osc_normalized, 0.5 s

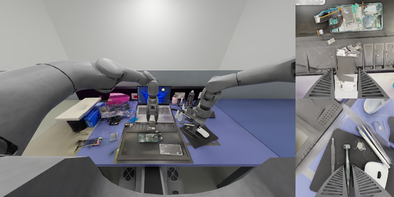R 188 -333 17, 0 0 -100, 68 -73 0, 16. L 285 -11 41, 0 0 -100, 6 100 0, 58. Base. Camera -236 26 573, 86 0 -51, 0 -100 0

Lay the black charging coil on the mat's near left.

[-0.008, 0.101, 0.219, 0.002, 0.016, 0.368, 0.73, 0.001, -0.006, -0.112, -0.010, 0.011, -0.017, 0.01, 0.000, 0.000, 0.000]
